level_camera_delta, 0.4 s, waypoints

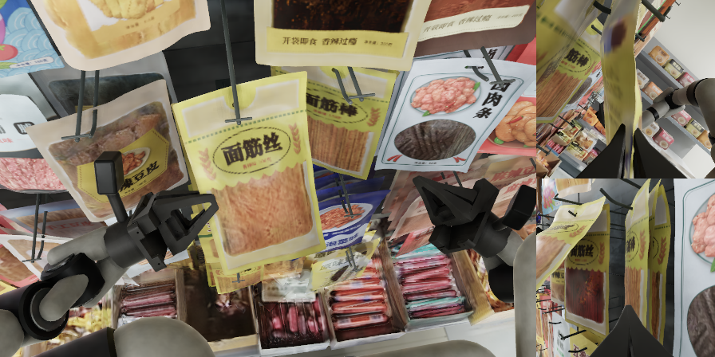R 212 566 307, -79 -35 50, 53 0 85, 0. L -66 506 251, 89 -29 34, 7 -66 -75, 5. Camera 1689, 0 87 48, 100 0 0

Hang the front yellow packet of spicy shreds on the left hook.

R500498501500499500500 L500518521527487515495
